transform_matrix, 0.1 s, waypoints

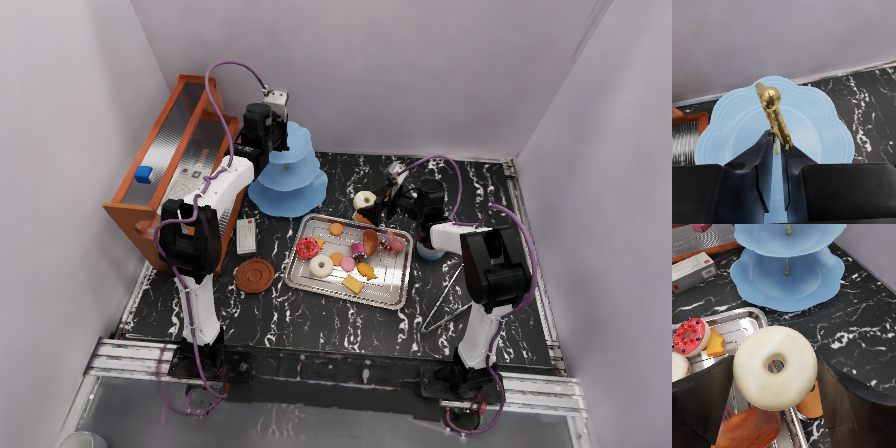R 439 -52 150, 45 88 -16, 89 -46 -2, 69. L 581 194 247, 93 -17 -33, -18 -98 1, 7. Camera -198 8 973, 56 2 -83, 7 -100 2
right matrix: 0.090 0.887 0.452 0.439 0.129 -0.461 0.878 -0.052 0.988 -0.021 -0.156 0.150; gripper: 0.069
left matrix: 0.328 -0.181 0.927 0.581 -0.055 -0.983 -0.173 0.194 0.943 0.006 -0.333 0.247; gripper: 0.007

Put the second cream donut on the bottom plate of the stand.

right matrix: 0.032 0.964 0.265 0.532 0.048 -0.266 0.963 0.013 0.998 -0.018 -0.055 0.111; gripper: 0.064
left matrix: 0.324 -0.168 0.931 0.581 -0.055 -0.986 -0.158 0.197 0.944 0.000 -0.329 0.244; gripper: 0.000
